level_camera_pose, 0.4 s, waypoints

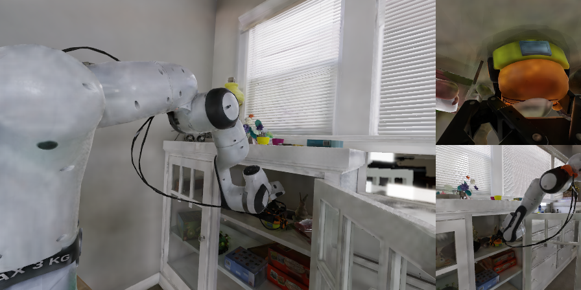R 303 334 868, 48 72 49, -72 0 70, 72. Camera 373, 0 0 100, 100 -6 0
R576583467548572549428500570072

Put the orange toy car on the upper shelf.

R576584467548572550428500570032
